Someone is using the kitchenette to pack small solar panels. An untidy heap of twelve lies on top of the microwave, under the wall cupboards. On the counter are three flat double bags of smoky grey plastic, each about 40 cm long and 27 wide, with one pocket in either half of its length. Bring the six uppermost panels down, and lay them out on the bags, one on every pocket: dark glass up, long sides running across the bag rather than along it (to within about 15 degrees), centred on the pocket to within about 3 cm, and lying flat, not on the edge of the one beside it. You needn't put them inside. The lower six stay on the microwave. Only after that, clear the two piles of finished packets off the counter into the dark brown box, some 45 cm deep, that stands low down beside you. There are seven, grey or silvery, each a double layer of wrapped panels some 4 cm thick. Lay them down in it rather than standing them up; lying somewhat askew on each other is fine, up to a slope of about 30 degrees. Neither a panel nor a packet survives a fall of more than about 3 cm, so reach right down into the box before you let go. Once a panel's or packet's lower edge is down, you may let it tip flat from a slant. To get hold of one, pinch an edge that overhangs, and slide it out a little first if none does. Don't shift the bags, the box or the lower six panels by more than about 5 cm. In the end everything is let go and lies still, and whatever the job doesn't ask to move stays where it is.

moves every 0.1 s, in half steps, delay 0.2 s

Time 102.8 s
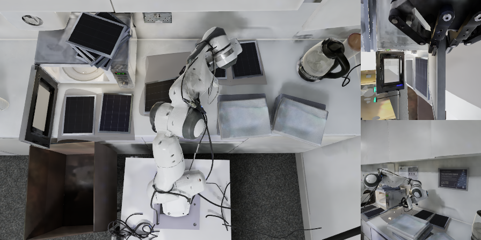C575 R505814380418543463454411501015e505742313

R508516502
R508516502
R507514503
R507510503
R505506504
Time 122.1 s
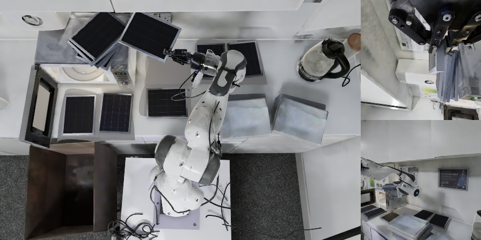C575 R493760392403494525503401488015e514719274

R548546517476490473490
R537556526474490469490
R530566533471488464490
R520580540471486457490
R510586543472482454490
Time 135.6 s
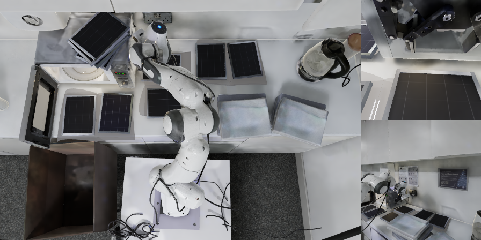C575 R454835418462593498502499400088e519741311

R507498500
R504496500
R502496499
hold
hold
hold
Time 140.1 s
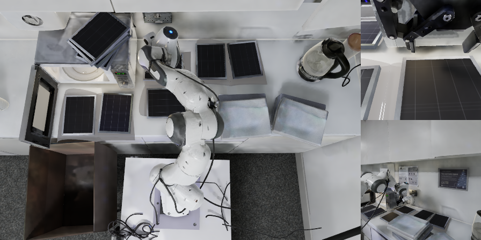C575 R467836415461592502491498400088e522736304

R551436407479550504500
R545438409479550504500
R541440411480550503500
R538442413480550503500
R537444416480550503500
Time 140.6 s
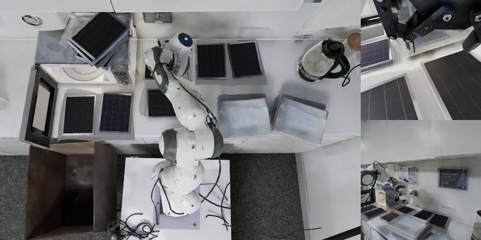C575 R478823402456590504463486408088e516724287

R536444417479550501500
R535444420479550501500
R535444420480552503500
R534442422482552504500
R533444423480552505500
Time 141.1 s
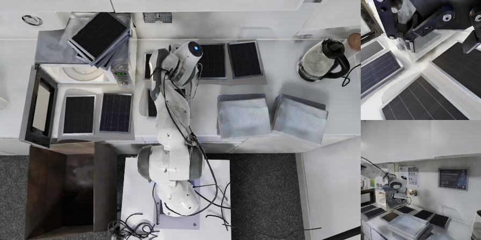C575 R486813388455589507438474426088e498718270

R531444424480550505500
R529444426479550508500
R528444427479550508500
R527442429479550508500
R527442429480550510500
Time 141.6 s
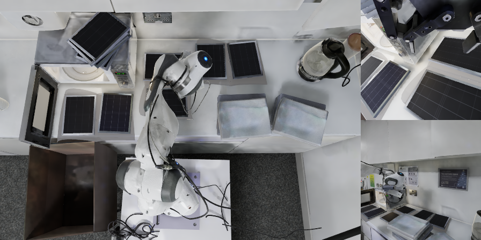C575 R493801375454588511420465451088e482719257

R527440429479550511500
R530438430480550513500
R533434432480550513500
R523456453483538511500
R510480475488524507500
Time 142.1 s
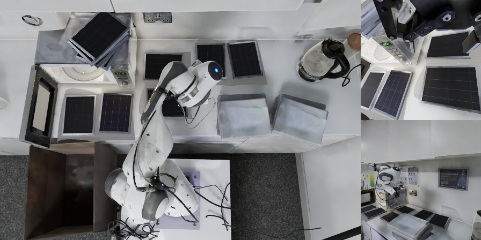C575 R500788362453587516412456481088e472723248

R502500492490512504500
R497508499490506504500
R497508502491506505500
R498508504493504504500
R499508506495504503500
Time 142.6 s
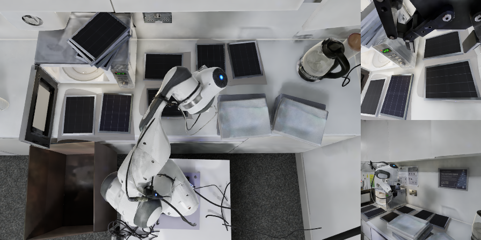C575 R502783357454587518411454492088e468725244

R500506507
R499502506
R500498504
R499496503
R499494503
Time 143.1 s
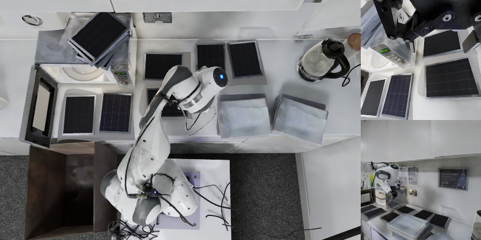C575 R502785357453587517412453496088e467726246

R499494503
R499494503
R501496502
hold
hold
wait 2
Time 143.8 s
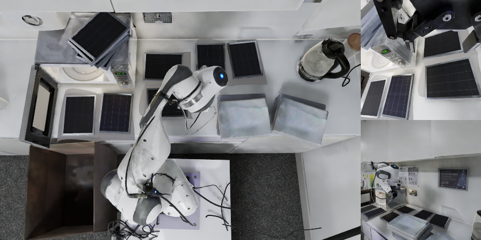C575 R502784358453586517412453496088e468725246

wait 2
R515498498501504502500e506498501
R558494495504518510500e513492506
R621492486508540521500e526486512
R689494468516562533500e542480514
R741504441522582543500e553476514
R773520409527598551500e562474509
R692526431521574538500e544482503
R686538406522580540500e543486497
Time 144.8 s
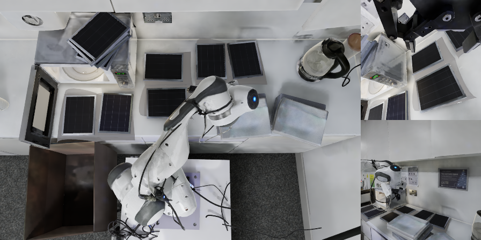C575 R531781351449577539423439519088e473723249

R688548382524588539500e539488490
R699558339529602543500e535490485
R686568314530604545500e533492482
R647572320528594541500e528494480
R602568353524576535500e520496483
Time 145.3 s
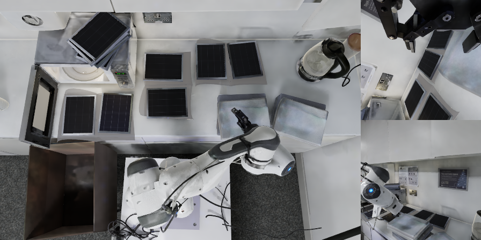C575 R573786327465554577463417542088e483719249

R559554405516552526500e510498486
R526536458508530514500e502500492
R507524493503516508500
R499518510499508503500
R496518509498506501500
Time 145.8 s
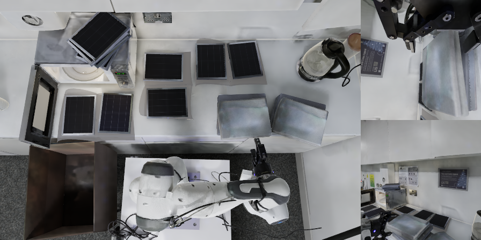C575 R591794301491538592495408538088e488718247

R495518510
R495518510
R492516510
R492508510
R494502506
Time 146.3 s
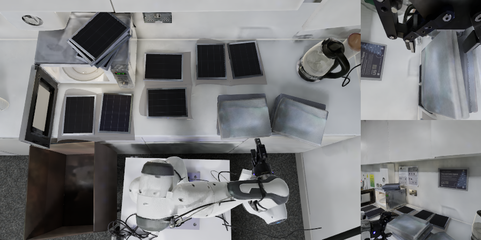C575 R591795302493538592497408538088e488718247

R497498502
hold
hold
hold
hold
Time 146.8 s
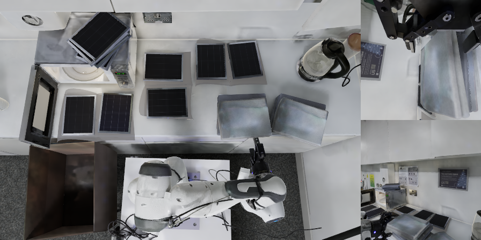C575 R590796303494539592497408538088e487718246

hold
R500522500514498503500
R498542501526498505500
R497562499540496504500
R496574498546496502500
R501578497548496501500
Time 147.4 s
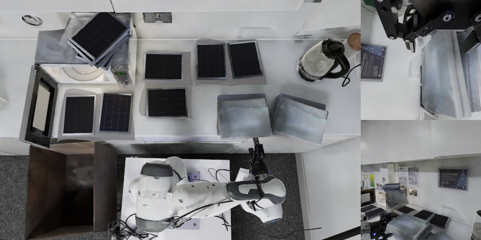C575 R590798303494533594499406533088e490718246

R503578498548496501500
R506564517540494501492
R506552536534496498492
R509532549521496496485
R508514554513494494491
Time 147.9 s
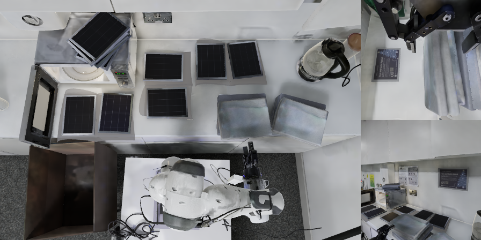C575 R587811305493507600502400507083e512717248

R508498554509494495493
R506490552506496494500
R507492542503498493500
R507498534503498493500
R507500519501498494500
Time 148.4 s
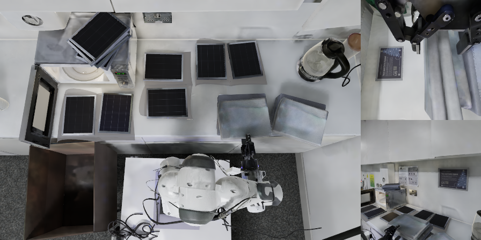C575 R587814315492500600503400500070e521718251

R506500510
R508502502
R510502501
R510502501
R510502501
R507502500501500494460
R506504501500500496460
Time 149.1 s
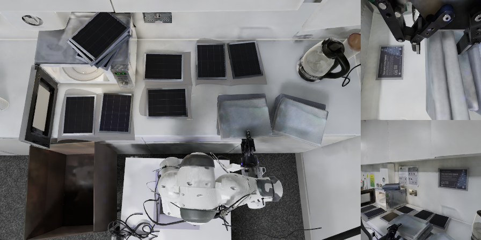C575 R587813318491499600502400500070e521718252

R504504500501500497460
R503504501500500500460
R502502499500500500460
R502496499500500500460
R502496499500500500460
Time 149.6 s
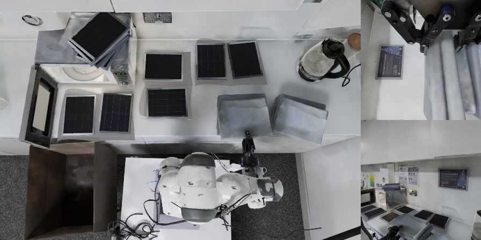C575 R588814318491500600500400500044e522718252

R502496499500500500460
R502496499
R502496499
R502496499
R502496499
R502482499
R500470500
R499446498
R495424496
R489408493
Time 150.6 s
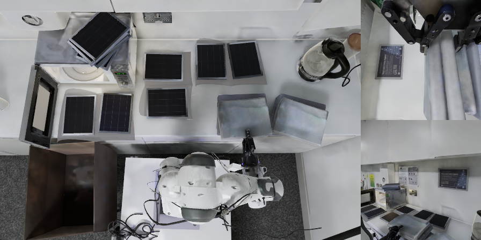C575 R588814319491500600500400500044e521718252

R478394490
R451396509506490501490
R428402528504482502490
R421420535504480502490
R411426543502478503490
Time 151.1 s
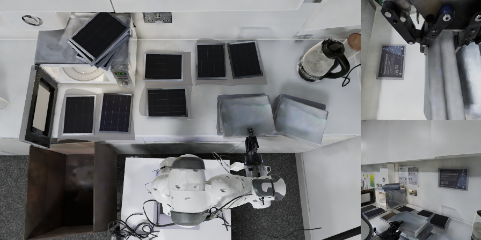C575 R589805319490503599499400503044e513717250

R408426545502476503490
R415430538502478503490
R413426537502478503490
R410422537502476503490
R417426530502478503490
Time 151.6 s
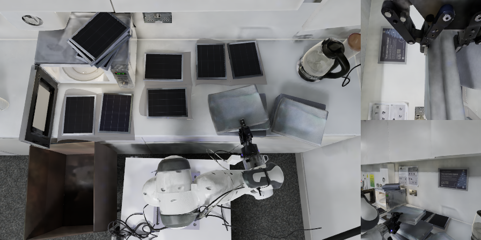C575 R577798328476506597497400505044e503716249

R412422529502476503490
R408418526502476503490
R414422520503478505490
R403412522503474505490
R393406521503470505490
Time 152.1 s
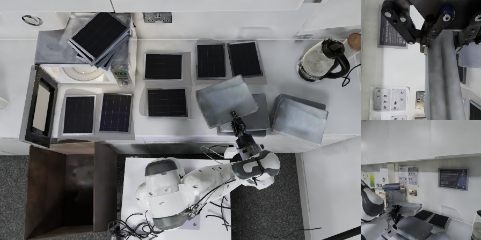C575 R566791336463510592495400508044e495717248

R382400521502468503490
R379394521500466504490
R378392516499466503490
R378390512499466503490
R379392506499466503490
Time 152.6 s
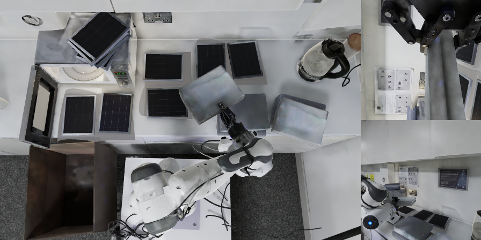C575 R549782342448512584493401510044e486719244

R382394503499466503490
R383396497499466503490
R385396493499466503490
R385396489498468501490
R386398486498468501490
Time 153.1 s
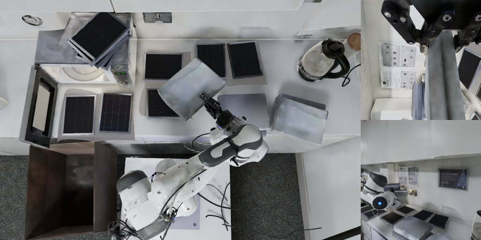C575 R528769346432516572488401511044e477722239

R385398482498468501490
R386400479499470503490
R419418479500478504490
R453436482501488506490
R481448484501494509490
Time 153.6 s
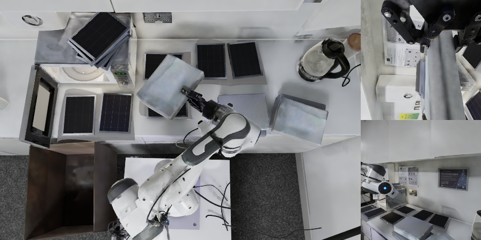C575 R508758346420521556482402511044e472726234

R493456485502498511490
R497458488502498511490
R497458488504498510490
R498460489504498510490
R500466493504500507490
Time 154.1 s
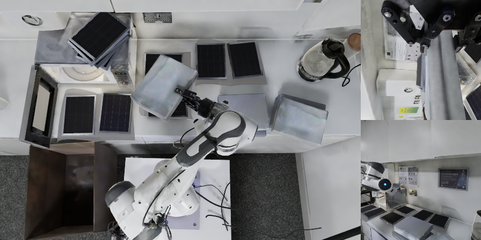C575 R504755345418522553482402511044e470727233

R500478496503500505490
R497492499
hold
R497504502
R498504501
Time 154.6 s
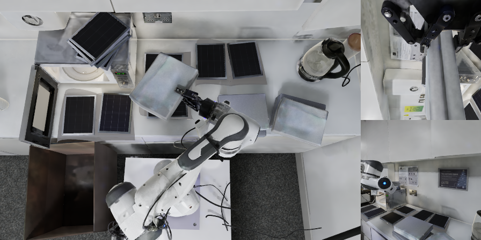C575 R504750344417518553485402510044e471727232

R501504502
R501504502
R501504502
R498506501e500500500
R490508504499498498490e505498497
R478512506496492498490e515496493
R461516510495486496490e524492490
R446522512493478493490e537488487
R437528516490474487490e549484488
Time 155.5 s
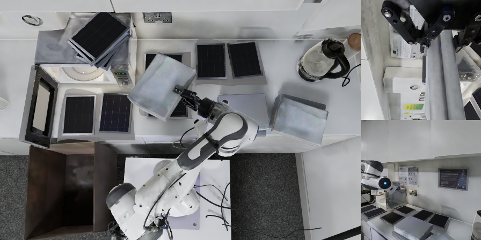C575 R502750344416518551485402509044e472727231

R425536516488468484490e560480491
R413538516486462481490e571476496
R402540513485456476490e580472504
R391544511486450473490e587470515
R383546504489446471490e588470525
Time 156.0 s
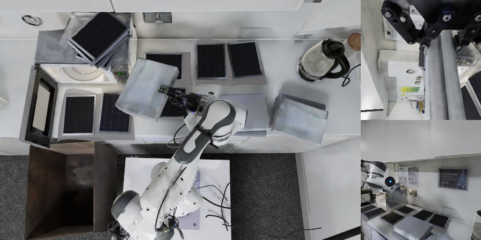C575 R487754345409523534479403511044e479725227

R372548499491442470490e588470535
R364550490493440466490e584472545
R356552481497436464490e577472556
R349554469501434464490e569476566
R344554457506432464490e560478574
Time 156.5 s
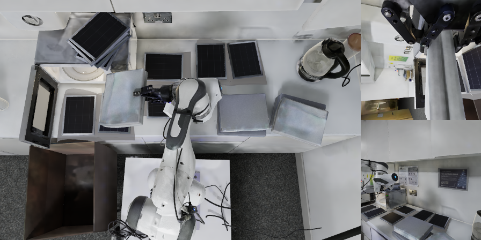C575 R461762342407537499463407507044e494721229

R343556447508430464490e548480581
R341556433514428466490e535482587
R341556422517428466490e518486590
R344554411521426469490e504488589
R348554399524426471490e488492587
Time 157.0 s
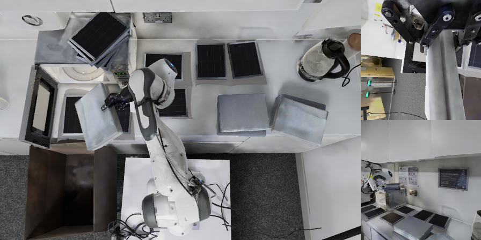C575 R429772329424553462448416485044e505718239

R352552387527426476490e475494581
R358550376531426478490e463498573
R367548368533428482490e453500564
R374544361534428486490e445502552
R386542357533430489490e439504542
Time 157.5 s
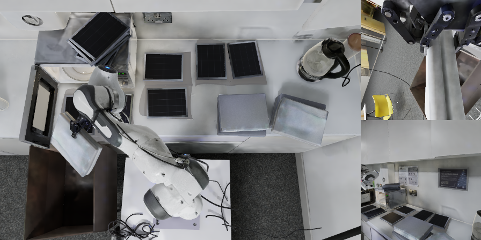C575 R399782303456567441451427453044e504716252

R396538355534434493490e436506533
R407536357533436496490e436508523
R418532360533440501490e437508513
R430528367532444502490e442510505
R440524377529448505490e445510499
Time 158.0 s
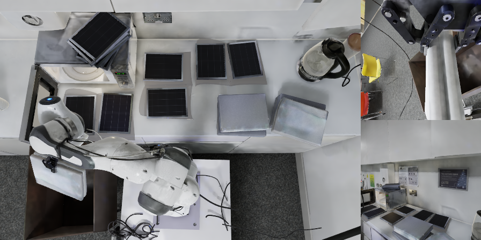C575 R379791270485578439472438427044e495717258

R452518391528452507490e452510494
R459514408526458508490e458508493
R466510427521464508490e465508493
R473506449520470509490e472506493
R477502474517478508490e479504496
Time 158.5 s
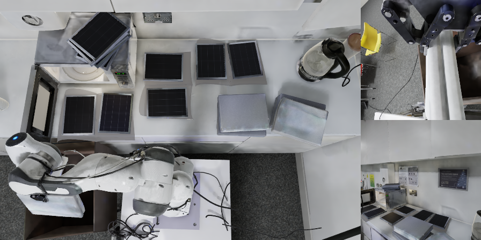C575 R371796243501584446494446416044e487718257

R481498495514484508490e486504499
R485496509514488508490
R486494516513490506490
R486494516511490507490
R487494513511490507490
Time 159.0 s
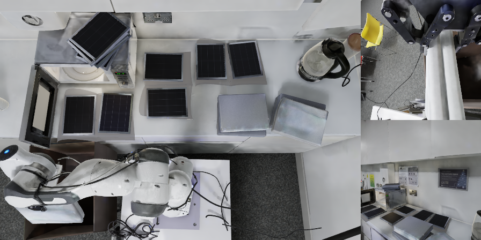C575 R369797237504585448500448415044e484719256

R487494513511490507490
R489494509510490505490
R491496505506492506490
R495500503502494503490
R499502503
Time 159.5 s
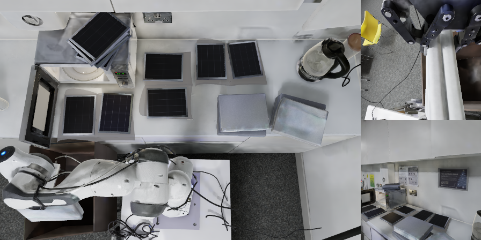C575 R368796238504588452503452413044e484719256

R500504504
R502502503
hold
hold
hold
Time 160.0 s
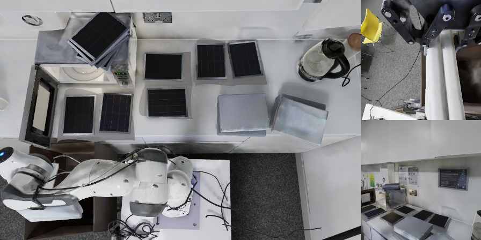C575 R367797238504588452506452412044e483719256

hold
hold
R485518483
R467536466
R452554452
R457550456
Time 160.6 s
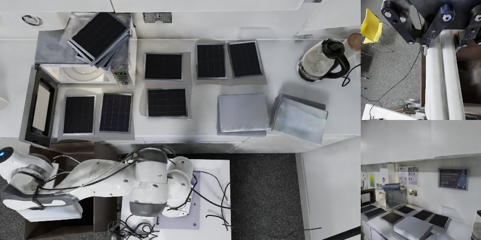C575 R367797238503588453506452412044e482719256

R462562462
R468572471
R472584473501506497490
R482566478
R491574482
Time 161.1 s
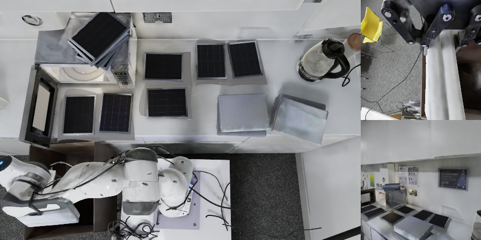C575 R360808232503588452507452413044e475722257

R501580486
R507592489
R512578488
R513584487
R512586485
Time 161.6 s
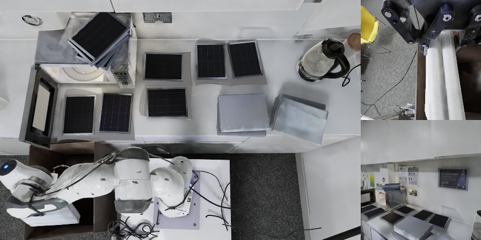C575 R357822230503588453505452412044e468725258

R512594485
R512578485
R512580485
R511582484
R513592483
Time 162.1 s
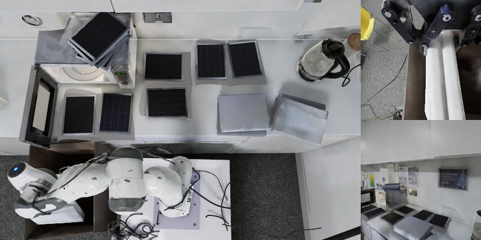C575 R357838230503588453505453412044e463728259

R515576482
R515580482
R516584483
R516592483
R516578483
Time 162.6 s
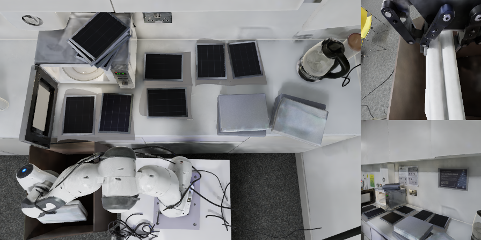C575 R357853230503588453505453412044e456732260

R517582482
R516584483
R516592483
R516576483
R516580483
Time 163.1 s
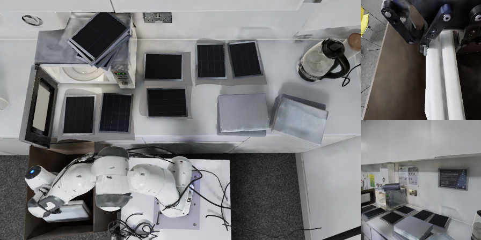C575 R357868229503588453505453412044e449738261

R513582483
R509590480
R507576481
R507582481
R507586481
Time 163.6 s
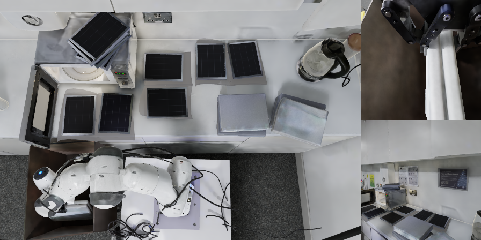C575 R358883229503588453504453412044e442746263

R507594481
R509578480
R509582480
R509586480
R511594479
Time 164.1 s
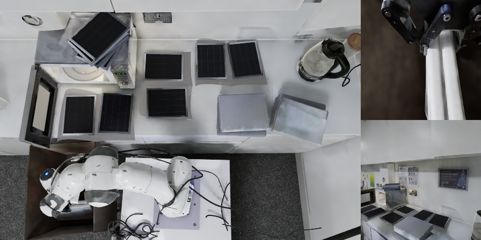C575 R358898228502588453504453412044e436755264

R511580479
R512584474
R512588467
R513580464
R514580470
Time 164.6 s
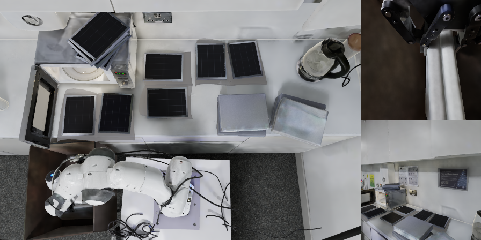C575 R357913227502588453504453412044e430766264

R515576474
R515566482
R514558484
R515542486
R517530485
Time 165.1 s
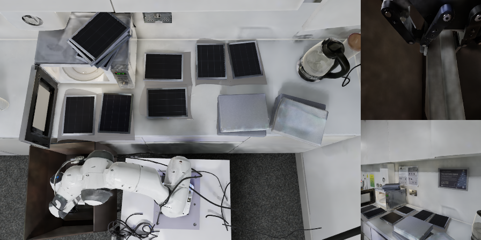C575 R357926225502588452504452412044e426777264

R518520484502496499519
R520512483502496499519
R521510485501496497519
R528514485501496497512
R535532504501496494513
